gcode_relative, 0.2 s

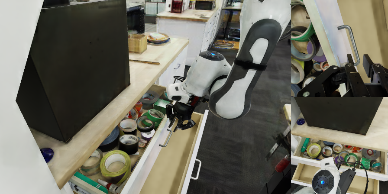R 554 -32 -43, 25 -1 -97, -92 32 -24, 24. Camera 446 483 467, 35 -75 -57, -91 -42 0

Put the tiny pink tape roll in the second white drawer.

G91 G1 X10.6 Y12.2 Z17.2 A1.8 B3.6 C-6.4 S23.4
